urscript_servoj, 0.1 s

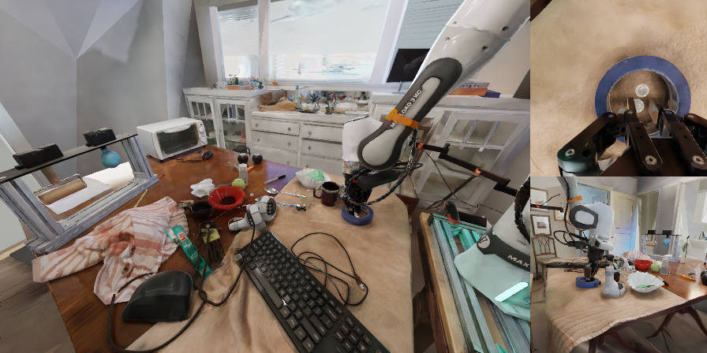R joints -12 8 -1 -153 0 150 26, 347 -79 30, -20 6 -98, 63 77 -8, 24. Camera 360 544 498, 46 -73 -51, -85 -52 -2
servoj([-0.2168, 0.1352, -0.0197, -2.6785, -0.0034, 2.6122, 0.4568])
rq_move(186)

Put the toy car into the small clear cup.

servoj([-0.2164, 0.1322, -0.0197, -2.6826, -0.0042, 2.6104, 0.4576])
